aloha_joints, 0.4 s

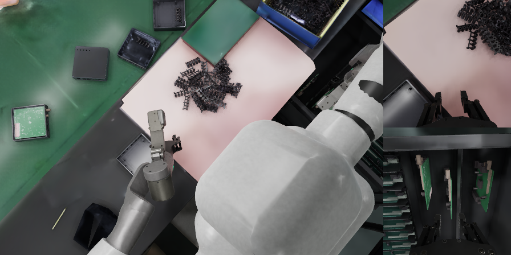R joints 5 75 -101 -72 7 -3 -5, -17 -532 -125, 0 0 -100, 100 -5 0, 30. L joints -36 43 83 -121 -87 36 48, 279 13 76, 33 -39 -86, -64 -76 11, 33. Camera 132 68 1154, 11 -12 -99, -73 -68 0
[-0.626, 0.755, 1.442, -2.118, -1.517, 0.635, 0.831, 0.46, 0.094, 1.310, -1.762, -1.254, 0.115, -0.055, -0.085, 0.41]

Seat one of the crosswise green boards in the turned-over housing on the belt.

[-0.722, 0.520, 1.458, -2.006, -1.636, 0.828, 0.937, 0.48, 0.061, 1.084, -1.759, -0.951, 0.155, -0.136, -0.085, 0.41]
